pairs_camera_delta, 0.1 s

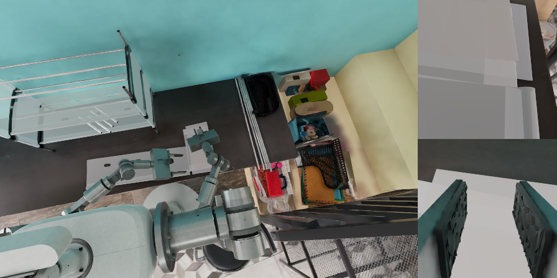R -68 -54 1250, -27 -47 84, 93 -35 10, 28. L -153 142 1187, 82 5 57, 23 88 -41, 94. Camera 1260, 0 -27 -96

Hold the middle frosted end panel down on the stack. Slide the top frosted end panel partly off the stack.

R: position x=+0 y=+0 z=+0 grip=-1 | L: position x=+27 y=+14 z=+9 rotation rx=+6.1 ry=+2.2 rz=+0.9 grip=-1
